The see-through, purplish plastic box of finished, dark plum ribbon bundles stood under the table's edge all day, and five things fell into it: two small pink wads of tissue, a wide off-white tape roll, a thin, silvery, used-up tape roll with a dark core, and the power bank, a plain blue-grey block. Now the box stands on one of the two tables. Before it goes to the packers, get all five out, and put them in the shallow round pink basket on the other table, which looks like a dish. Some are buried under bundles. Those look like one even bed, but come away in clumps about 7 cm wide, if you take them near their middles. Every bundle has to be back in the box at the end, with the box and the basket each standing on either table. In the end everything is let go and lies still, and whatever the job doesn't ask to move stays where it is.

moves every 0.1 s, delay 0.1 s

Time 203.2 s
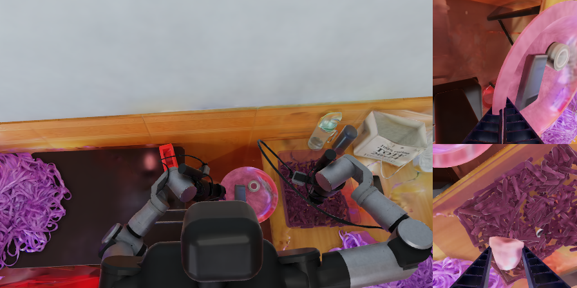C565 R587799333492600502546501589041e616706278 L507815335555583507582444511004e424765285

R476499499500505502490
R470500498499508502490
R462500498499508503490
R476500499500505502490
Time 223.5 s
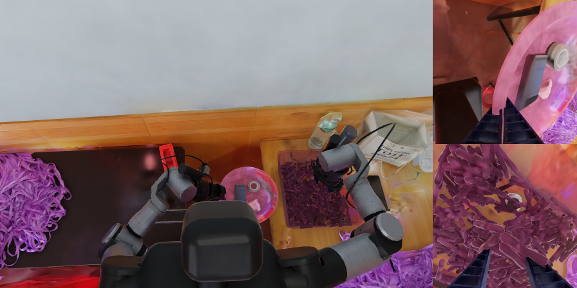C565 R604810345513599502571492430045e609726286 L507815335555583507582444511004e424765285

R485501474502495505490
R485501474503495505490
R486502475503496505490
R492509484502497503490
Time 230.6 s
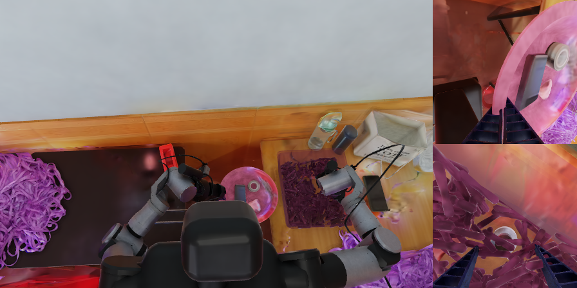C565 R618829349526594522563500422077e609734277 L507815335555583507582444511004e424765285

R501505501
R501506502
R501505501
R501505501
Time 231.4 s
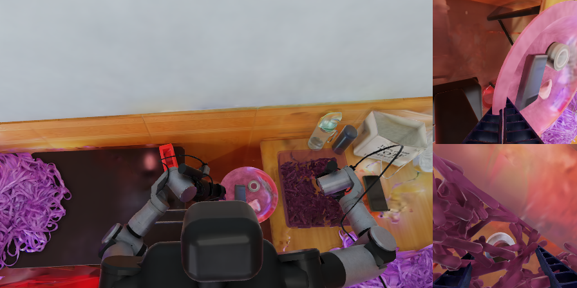C565 R619833350526594522563500422077e607737279 L507815335555583507582444511004e424765285

hold
hold
R500501499500500500460
R500501499500500500460
R500500499500500500460
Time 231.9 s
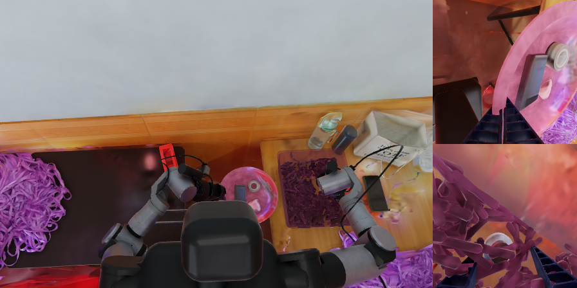C565 R619833351526594522563501423060e607737279 L507815335555583507582444511004e424765285

R501501497499500500460
R501502496499500500460
R501503496499500500460
R501503496499501500460
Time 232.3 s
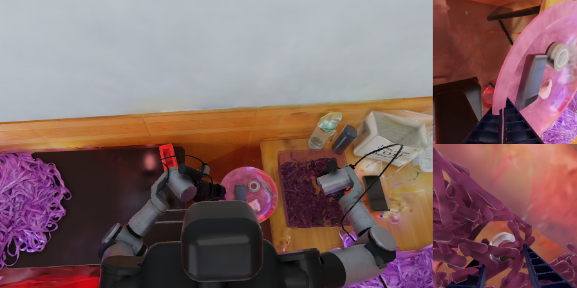C565 R618832351526594523564501423047e607736279 L507815335555583507582444511004e424765285

R501503495499501500460
R501497495
R500492494
R499483494499500500460
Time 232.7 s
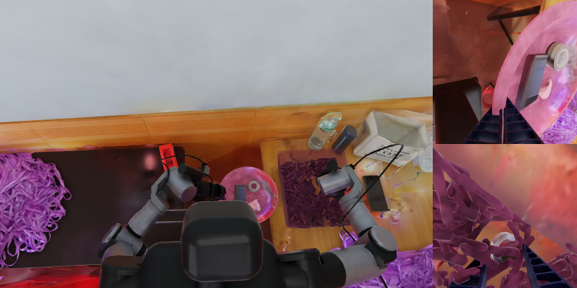C565 R618831351526594523563501423042e608735278 L507815335555583507582444511004e424765285

R497475494499500500461
R496469496500500500468
R494465498500500500478
R495463498500500500486
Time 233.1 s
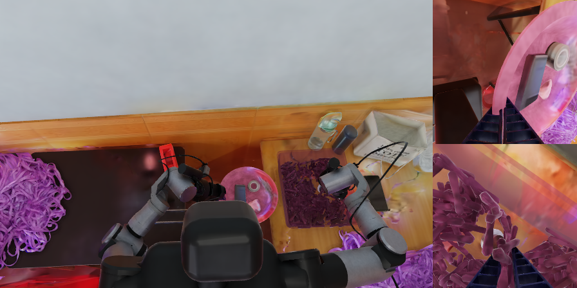C565 R617821348526594521563500422014e611729276 L507815335555583507582444511004e424765285

R495463498501499500487
R498478499501499500488
R499492500500500500488
hold
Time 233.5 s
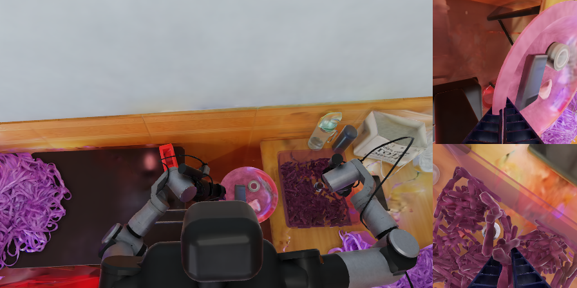C565 R616810348526594521563500423013e614722275 L507815335555583507582444511004e424765285

hold
hold
hold
R499500490498498503490
R498500480496495507490
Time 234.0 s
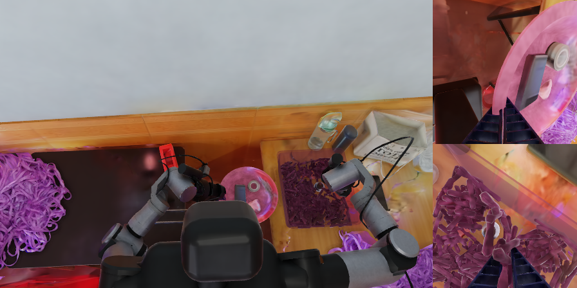C565 R616810347525595521564500423012e614721274 L507815335555583507582444511004e424765285

R499499470495494509490
R498499468494494509490
R499500473495495507490
R500504480496496506490
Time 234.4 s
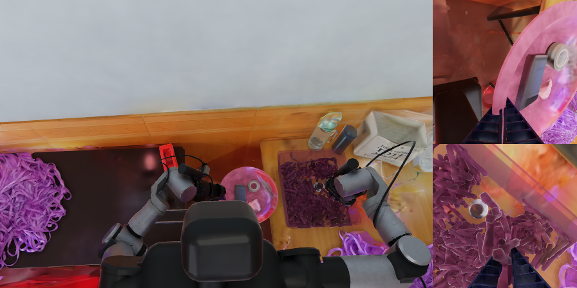C565 R614810335512598515570502428012e617716269 L507815335555583507582444511004e424765285

R500508482497497505490
R500508485497498504490
R500507488497498503490
R500505491498498503490
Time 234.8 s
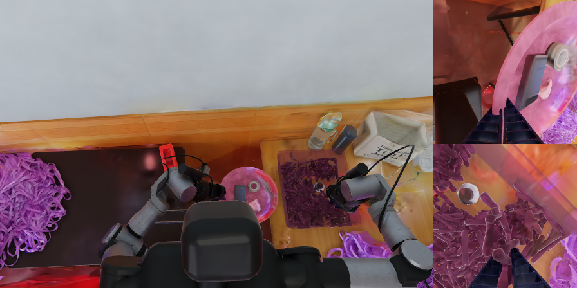C565 R614813329504599510573504432012e617714266 L507815335555583507582444511004e424765285

R500507493
R501508496
R501509498
R502509497
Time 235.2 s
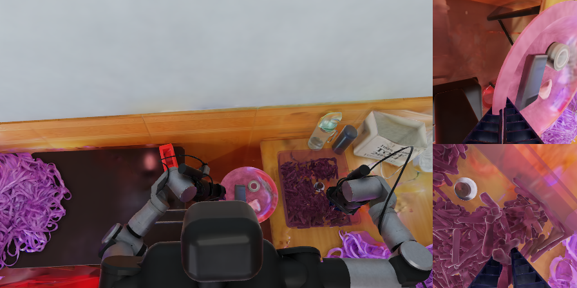C565 R613815328501600510574506433012e617715265 L507815335555583507582444511004e424765285

R503508497
R504505497499500499540
R503503497499500499540
R502501498499500500538
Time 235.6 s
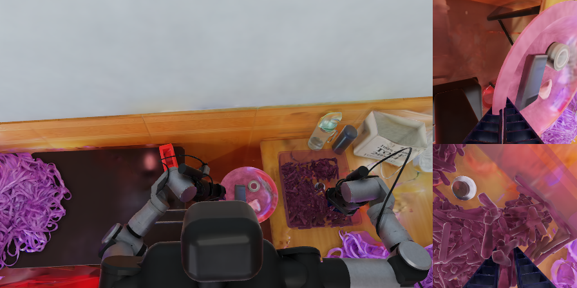C565 R614817327502600509574505432030e617717266 L507815335555583507582444511004e424765285

R500501500500500500517
R501500500500500500505
R500500500
hold
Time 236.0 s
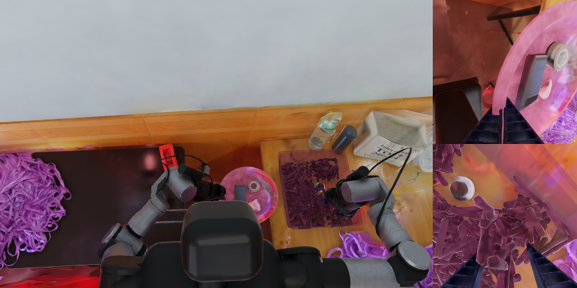C565 R614817327502600509574505432057e617717266 L507815335555583507582444511004e424765285

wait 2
R500490501
R500480501501500499500
R498470508502498498500
R495465512502497497500
R492477524504496495500
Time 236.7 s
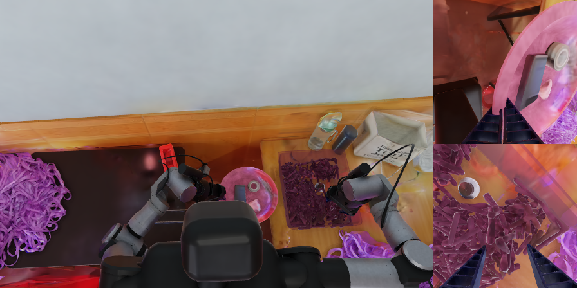C565 R613809328504599510574504433057e618712266 L507815335555583507582444511004e424765285

R490492530505495494500
R488500528504495495500
R492499517502497498500
R494500514502498498500
